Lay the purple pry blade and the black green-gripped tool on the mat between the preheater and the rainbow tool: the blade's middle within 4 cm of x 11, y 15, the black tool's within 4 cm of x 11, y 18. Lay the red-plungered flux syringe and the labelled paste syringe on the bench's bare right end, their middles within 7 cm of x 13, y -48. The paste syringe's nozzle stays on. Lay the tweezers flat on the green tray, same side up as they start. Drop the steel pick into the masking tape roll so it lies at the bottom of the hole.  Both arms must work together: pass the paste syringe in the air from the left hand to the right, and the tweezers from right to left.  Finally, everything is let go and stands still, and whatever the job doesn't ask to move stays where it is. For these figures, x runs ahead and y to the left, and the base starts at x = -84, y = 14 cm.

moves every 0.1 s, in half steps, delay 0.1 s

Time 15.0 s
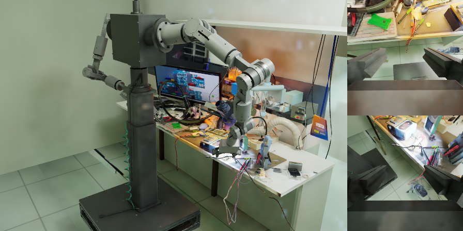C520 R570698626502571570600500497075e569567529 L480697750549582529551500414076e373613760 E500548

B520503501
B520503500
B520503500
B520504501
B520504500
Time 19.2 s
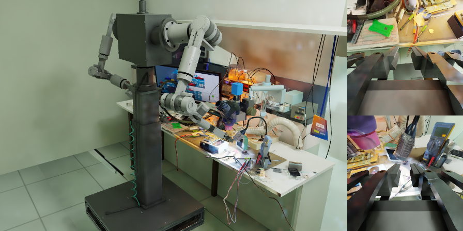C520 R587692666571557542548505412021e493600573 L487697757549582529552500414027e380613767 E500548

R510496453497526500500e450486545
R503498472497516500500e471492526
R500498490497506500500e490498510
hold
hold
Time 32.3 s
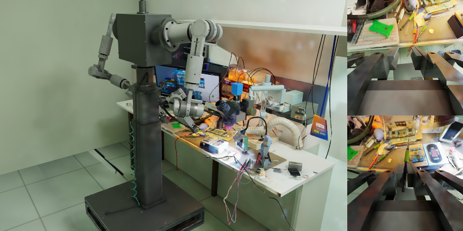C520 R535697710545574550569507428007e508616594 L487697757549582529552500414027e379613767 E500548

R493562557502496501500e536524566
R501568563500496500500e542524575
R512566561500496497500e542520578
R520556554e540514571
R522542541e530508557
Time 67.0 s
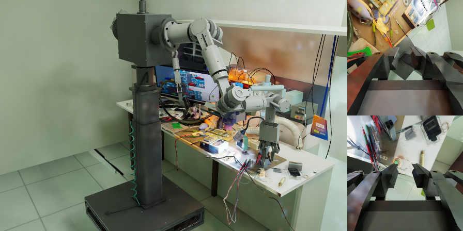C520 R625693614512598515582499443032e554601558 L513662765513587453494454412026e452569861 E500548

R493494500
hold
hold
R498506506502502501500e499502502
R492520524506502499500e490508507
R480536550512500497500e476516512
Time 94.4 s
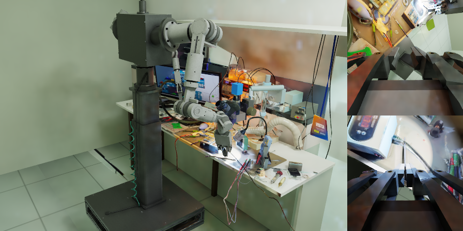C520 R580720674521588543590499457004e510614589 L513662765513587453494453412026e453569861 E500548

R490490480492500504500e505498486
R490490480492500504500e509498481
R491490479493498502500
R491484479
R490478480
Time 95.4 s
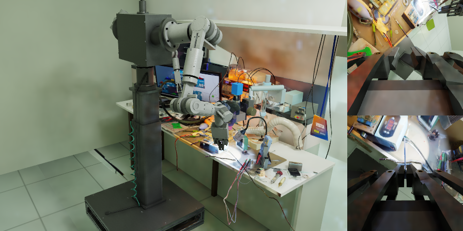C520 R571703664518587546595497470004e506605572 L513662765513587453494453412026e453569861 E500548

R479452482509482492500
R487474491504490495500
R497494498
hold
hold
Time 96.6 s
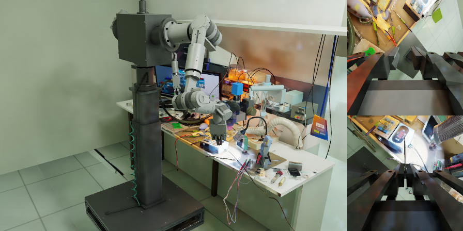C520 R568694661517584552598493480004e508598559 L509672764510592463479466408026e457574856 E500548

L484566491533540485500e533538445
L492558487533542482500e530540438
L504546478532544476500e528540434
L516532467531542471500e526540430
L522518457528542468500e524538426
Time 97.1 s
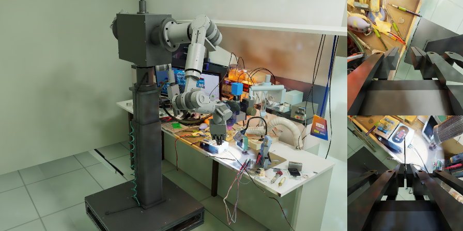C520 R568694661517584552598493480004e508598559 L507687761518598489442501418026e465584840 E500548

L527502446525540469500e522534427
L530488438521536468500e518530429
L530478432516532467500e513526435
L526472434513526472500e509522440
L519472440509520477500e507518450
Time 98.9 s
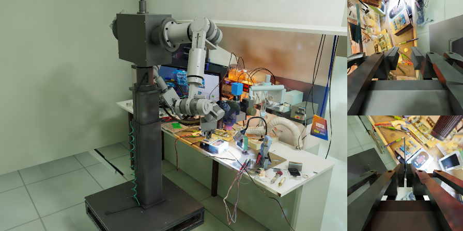C520 R551695692508577563597480513004e512607570 L517681738554584497425547454026e471594815 E500548

R388468673519440464500e535548585
R408468633517450470500e531536570
R445478579511470481500e518520543
R480490530503490492500e507508518
R496498505
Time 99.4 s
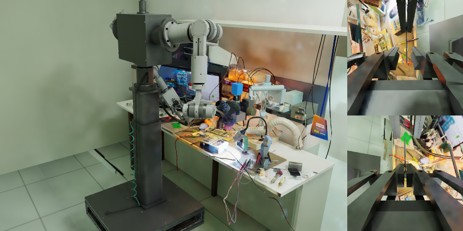C520 R527689726497567574575453546004e519617587 L517681738554584497425547454026e471594815 E500548

hold
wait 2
L500504500
L501506498
L501506498
L501506498
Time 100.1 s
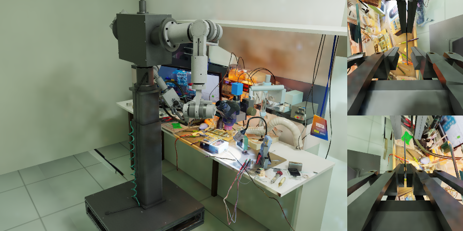C520 R527689726497568573575453547004e519617588 L517682738554584497425547454026e470594814 E500548

L501504498
L501504498
L501504498
L502506497
L502506497
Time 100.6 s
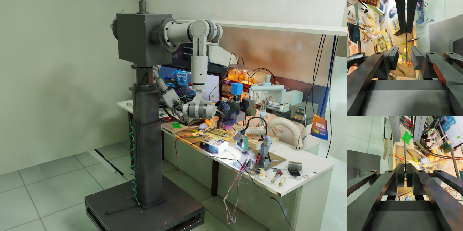C520 R527689726497568573575453547003e519617588 L518683737554584497425547454026e470595814 E500548

L501506498e490508503
L501506498e489508505
L501506498
L501506498
L503506500
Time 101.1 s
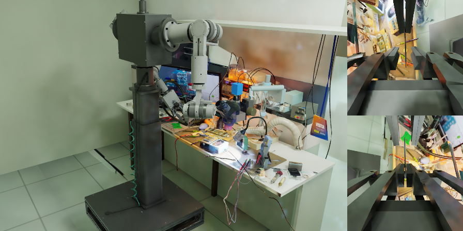C520 R527689726497568573575453547003e519617588 L518684737554584498425547454026e469596813 E500548

L504504498
L502504497498502499500
L501506498
L501506498
L501506498
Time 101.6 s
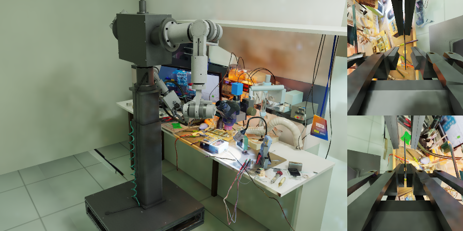C520 R527689726497568573575453547003e519617588 L519685736555584496424547455026e469596813 E500548

L503506500
L503506500
L503506500
L501504498
L503504500
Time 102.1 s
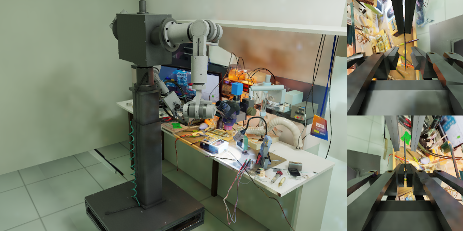C520 R527689726497568573575453547003e519617588 L520687737554584496424547455026e469596813 E500548

L503506500
L503506500
L503506500
L503506500
L503504500
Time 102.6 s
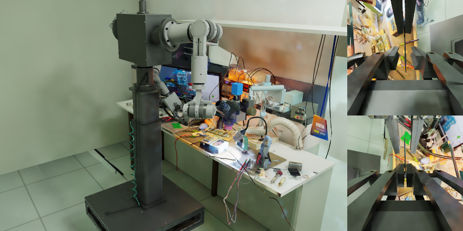C520 R527689726497568573575453547003e519617588 L521688737554584496424547455026e469597813 E500548

L503504500
L503506500
L503506500
L503506500
L501504498
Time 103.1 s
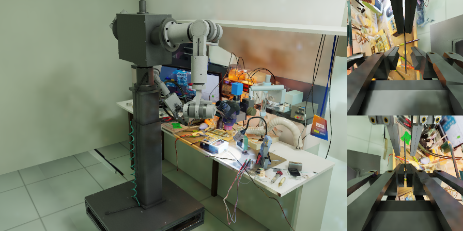C520 R527689726497568573575453547003e519617588 L522690737555584496424547455026e469597813 E500548

hold
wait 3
L500500500500500500494
L500500500500500500494
L500500500500500500487
L500500500500500500489
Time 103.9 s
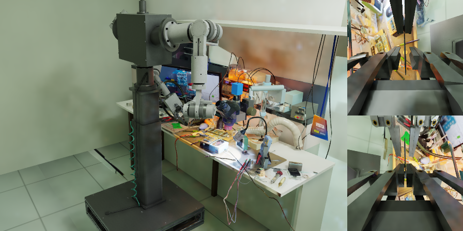C520 R527689726497568573575453547003e519617588 L522690736554584496424547455018e469597812 E500548

L500500500500500500490
L500500500500500500494
L500500500500500500495
hold
hold
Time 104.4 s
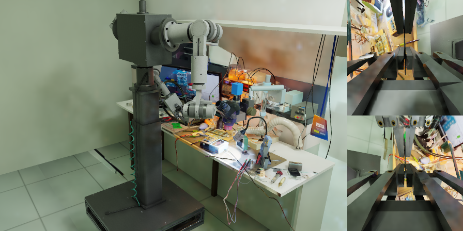C520 R527689726497568573575453547003e519617588 L522690736554584496425547454004e469597812 E500548

hold
L500500500500500500504
hold
hold
hold
R500500500500500500514
R500500500500500500514
R500500500500500500511
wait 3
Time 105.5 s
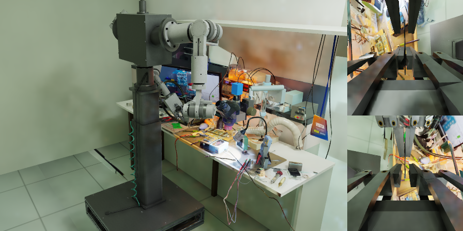C520 R527689726497568573575453547015e519617587 L522690736554584496425547454003e469597812 E500548

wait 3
R500488490
R501476481
R500468466500502503508
R499462454499504504508
R499456437494508508512
R497452423493512512509
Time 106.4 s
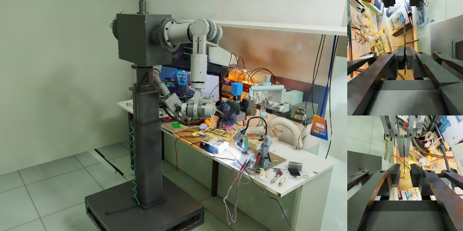C520 R527680718497568573577455545022e517614580 L522690736554584496425547454003e469597812 E500548

R496462435495510511507
R496470448496508509500
R498486472496504505500
R499496494
hold
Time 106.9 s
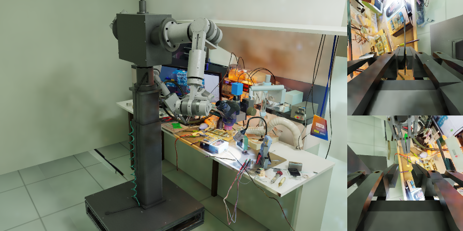C520 R526672705497571571583462542029e511607570 L522690736554584496424547454003e469597812 E500548

hold
hold
L500504500e500500500
L501512506500502503500e502496507
L501522513500506503500e504492515
L500530520499510504500e506486526
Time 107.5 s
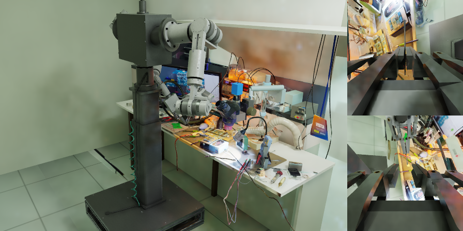C520 R527672705497571570583462542029e511607570 L521692736553584495423546456003e469596813 E500548

L499540529500512507500e507482535
L496546536499514509500e507478538
L493550547499514509500e507474545
L490552555497514510500e506470546
L487550565496514512500e505466551
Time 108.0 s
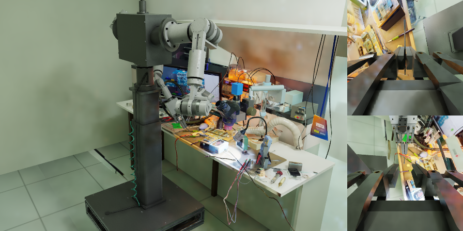C520 R527672705497571570583462542029e511607570 L520704745546588488415539465003e471590823 E500548

L484546573495514514500e503462554
L479542579494514515500e501460553
L477536585494512515500e498460553
L475528588493510517500e497458552
L472518589491508516500e495456551
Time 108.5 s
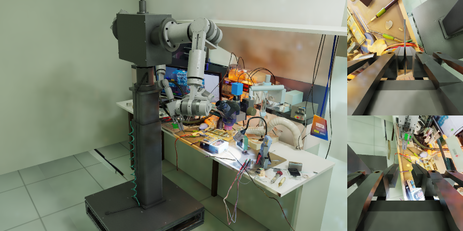C520 R527672705497571570583462542029e511607570 L514715765531592477407525475003e471580837 E500548

L471508588491504516500e493456550
L470500585489504515500e490458547
L472492579488502513500e488460543
L471484573489502512500e488462541
L476480569490500510500e486464537
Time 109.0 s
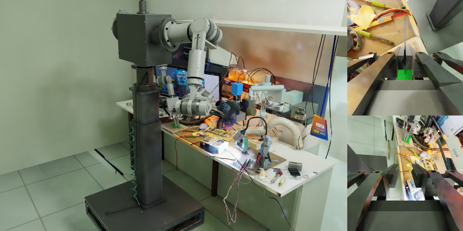C520 R527672705497571570583462542029e511607570 L506716788517593467403509477003e469569849 E500548

L478480558491500509500e488468531
L482480549492500507500e490474525
L484482538492498504500e490478520
L490486527495498504500e492484514
L495490516e496492509
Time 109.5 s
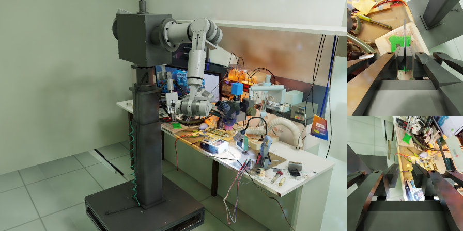C520 R527672705497571570583462542029e511607570 L501711801511591460403501477003e466562856 E500548

L498496506e498496503
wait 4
L500502500
L501506498501500498500
L501506498502500497500
L501506498
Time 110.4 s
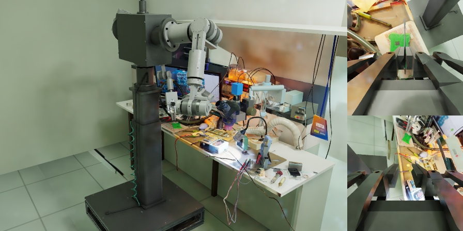C520 R527672705497571570583462542029e511607570 L501711803511591461403501476003e465562857 E500548

L501504498501500498500
L501506498504502498500
L503506500
L502506501502500497500
L502506501
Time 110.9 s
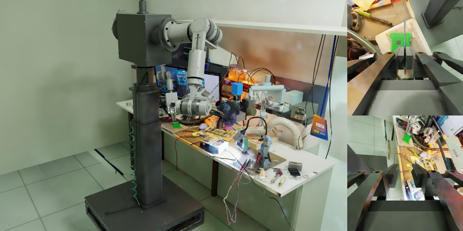C520 R527672705497571570583462542029e511607570 L501712803512592463403504477003e465563857 E500548

L501506498504500498500
L503506500
L503506500502500497500
L503506500
L502508501503500500500
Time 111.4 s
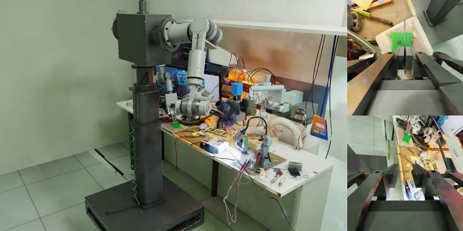C520 R527672705497571570583462542029e511607570 L502714802515593465403507477003e463564857 E500548

L502508501504500498500
L503506500
L500506500502500497500
hold
L500504500
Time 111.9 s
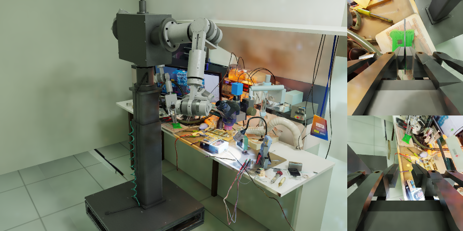C520 R527672705497571570583462542029e511607570 L502715803516593467403509477003e462566857 E500548

L502506501503500500500
L502506501
L503506500503500500500
L503508500502500497500
L502508501
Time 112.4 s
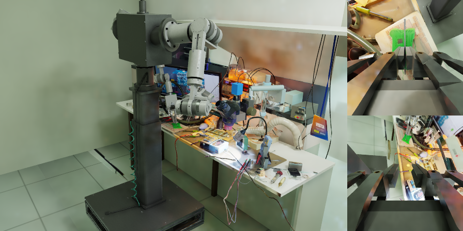C520 R527672705497571570583462542029e511607570 L503716802517594469403511478003e462567857 E500548

L497504500
L500504500503500500500
L502506501
L502506504504498498500
L502506501
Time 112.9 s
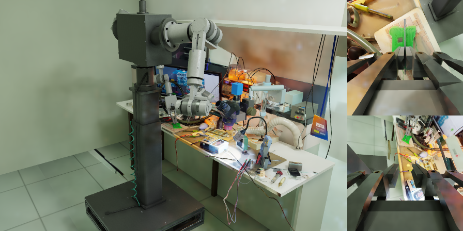C520 R527672705497571570583462542029e511607570 L503718803519594471403512477003e461569857 E500548

L501506498
L501506498501500498500
L502506501
L499506502
L500506500
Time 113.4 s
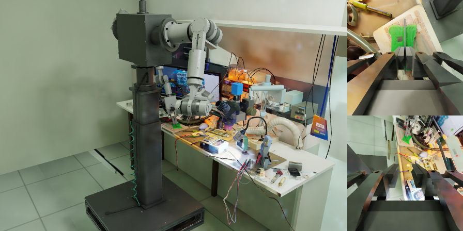C520 R527672705497571570583462542029e511607570 L503719803520594473404514477003e460570856 E500548

L501506498
L500506500
L500504500
L500504500
L500500500
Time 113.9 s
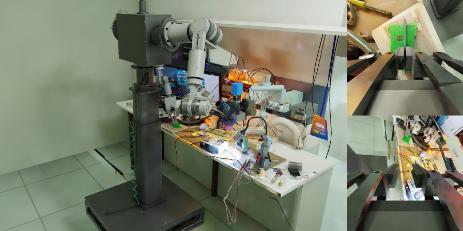C520 R527672705497571570583462542029e511607570 L503720803520594473404514477003e460571856 E500548

L500500500
hold
hold
hold
L500498500
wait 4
L500500500500500500514
L500500500500500500507
L500500500500500500511
L498500499500500500506
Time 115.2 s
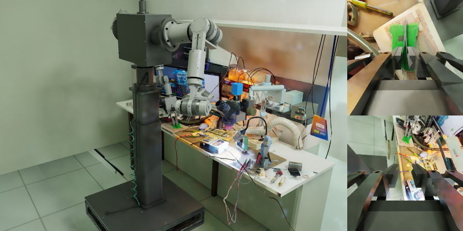C520 R527672705497571570583462542029e511607570 L504720803520594473404514477011e460571856 E500548

L500500500500500500506
hold
L494482498
L488464499
L489450492500500500510
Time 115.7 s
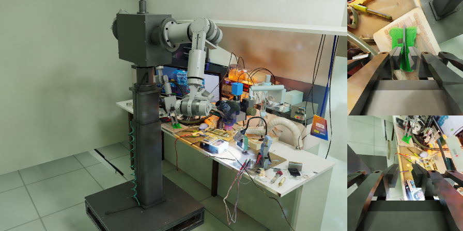C520 R527672705497571570583462542029e511607570 L502718802520594472404514478015e461569857 E500548

L491442486501500498510
L493436458500500500522
L499436440502500501517
L502446447503500500514
L501456454501500498506
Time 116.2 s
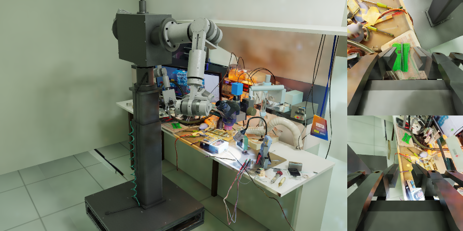C520 R527672705497571570583462542029e511607570 L500700791520594473404514478039e464559859 E500548

L501478476
L501496496
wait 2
B503495500
B505491500
B507487500
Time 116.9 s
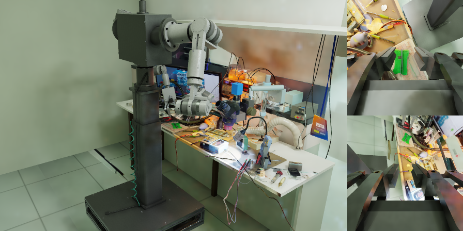C520 R527672705497571570583462542029e511607570 L500698788520594473404514478040e467556858 E500548

B508484500
B509483500
B509482500
B509482500
B510482500
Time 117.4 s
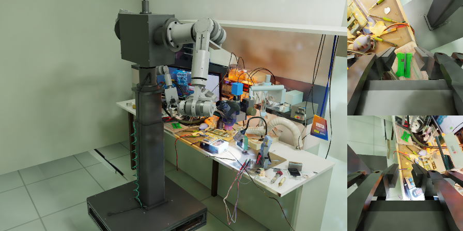C520 R531672702497571570583462542029e516607567 L504698785520594473404514478040e471556856 E500548

B510482500
B510482500
B509482500
B509482500
B509483500
